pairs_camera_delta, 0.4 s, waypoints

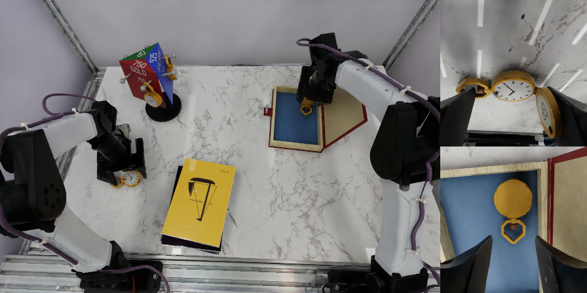R 293 -151 802, 16 -1 99, 97 18 -16, 52. L -276 95 753, 8 48 87, 97 -23 4, 87. Camera 704, -5 -48 -87

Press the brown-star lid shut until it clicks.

R: position x=+0 y=+0 z=+0 grip=-1 | L: position x=+2 y=-2 z=-2 rotation rx=+0.4 ry=+1.3 rz=+0.0 grip=+1
